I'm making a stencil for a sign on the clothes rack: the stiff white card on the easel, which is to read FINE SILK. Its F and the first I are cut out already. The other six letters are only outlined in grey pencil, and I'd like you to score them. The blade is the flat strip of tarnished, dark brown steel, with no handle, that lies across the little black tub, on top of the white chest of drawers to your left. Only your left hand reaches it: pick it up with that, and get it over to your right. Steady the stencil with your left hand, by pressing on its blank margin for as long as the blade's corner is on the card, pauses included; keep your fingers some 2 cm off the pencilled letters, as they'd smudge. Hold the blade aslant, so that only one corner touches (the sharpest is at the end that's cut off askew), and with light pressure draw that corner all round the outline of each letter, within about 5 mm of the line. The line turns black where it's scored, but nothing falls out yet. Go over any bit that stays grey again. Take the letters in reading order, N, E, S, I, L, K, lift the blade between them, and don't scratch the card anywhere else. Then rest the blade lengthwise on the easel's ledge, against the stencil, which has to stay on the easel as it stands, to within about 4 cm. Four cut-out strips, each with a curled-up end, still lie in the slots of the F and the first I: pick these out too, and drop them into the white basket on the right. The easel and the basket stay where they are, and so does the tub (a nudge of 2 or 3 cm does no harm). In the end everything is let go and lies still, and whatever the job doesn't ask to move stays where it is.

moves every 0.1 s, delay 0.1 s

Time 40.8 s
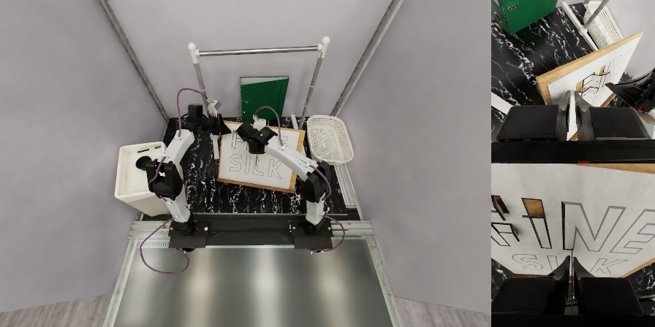C558 R512686391510577563599496489002 L475677414577543547564451441004

R504495519504505499498 L495512510500496504500
R504495519504505499498 L495512510500496504500
R503496518504505499498 L495512510500496504500
R504497517504505499498 L495512510500496504500
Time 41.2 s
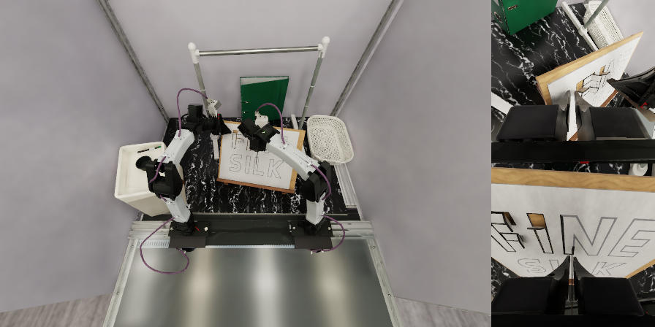C558 R513682394509575566599500486002 L475677414577543547564451441004

R503500515503505498498 L495512510500496504500
R503499515503505498498 L495512510500496504500
R504498516503505498498 L495512510500496504500
R505498516503505498498 L495513510500496504500
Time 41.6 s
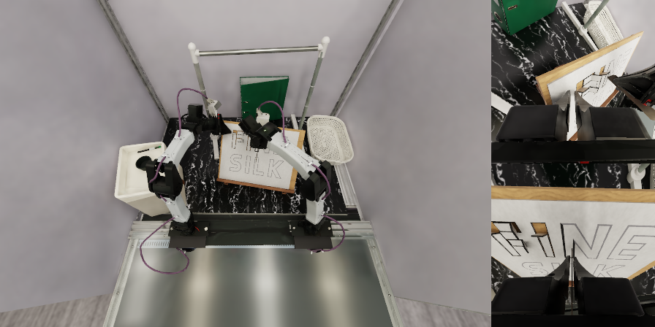C558 R514680396508574567599502485002 L475677414577543547564451441004

R506497516503505498498 L495512510500496504500
R506497516503505498498 L495512510500496504500
R506498516503505499498 L495512510500496504500
R506498516503505498498 L495513510500496504500
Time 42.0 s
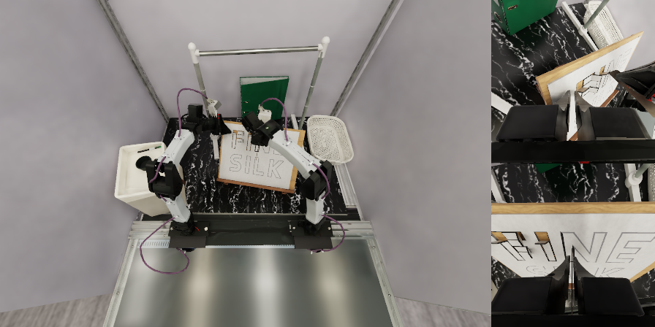C558 R515677399508572569598505483002 L475677414577543547564451441004

R504500514502505498498 L495512510500496504500
R504504509501504497498 L495512510500496504500
R503509503499503495498 L495513510501496504500
R503514497497502494498 L495513510500496504500
